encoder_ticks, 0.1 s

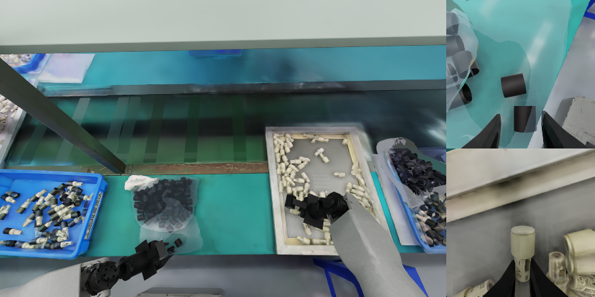R joints -28 -69 51 76 -6 -14 61, 515 -541 20, 6 20 -98, 95 -33 0, 13. L joints 35 43 -81 -112 49 38 -11, 394 -55 28, 29 -57 -77, -89 -45 -1, 38. Camera 398 -261 806, 45 1 -89, -1 -100 -2
1725,1267,2633,2914,1984,1885,2738,13,2441,2533,1126,772,2606,2484,1925,38

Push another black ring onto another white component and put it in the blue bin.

1725,1267,2633,2914,1984,1885,2738,7,2438,2528,1121,783,2601,2477,1927,38
